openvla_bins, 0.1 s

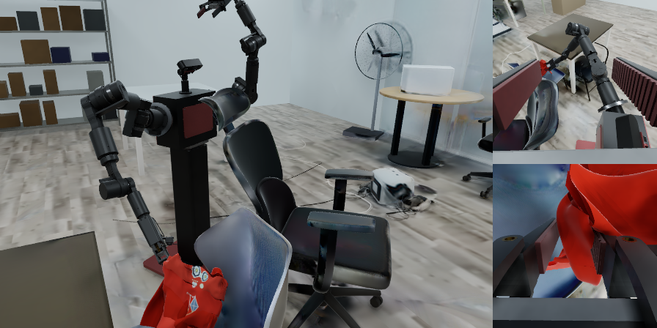R -226 367 1171, 50 82 -29, 3 -35 -93, 32. L -192 -705 1760, -37 71 -60, -91 -13 40, 74. Camera 1393, 0 -94 -34

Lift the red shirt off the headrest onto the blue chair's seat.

128 133 129 128 128 128 65 128 128 128 128 128 128 222
